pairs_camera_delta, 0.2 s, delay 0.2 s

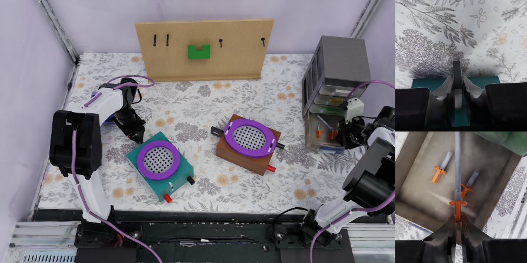R 484 20 1021, -20 -20 96, 94 -31 13, 6. L -213 26 1057, -2 45 89, 75 -58 31, 10. Camera 972, -2 -50 -87

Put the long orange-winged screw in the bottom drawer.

R: position x=-6 y=-3 z=+6 rotation rx=+1.0 ry=-2.4 rz=+0.5 grip=+10 | L: position x=-2 y=-1 z=+1 rotation rx=+0.2 ry=-0.6 rz=+0.3 grip=-10
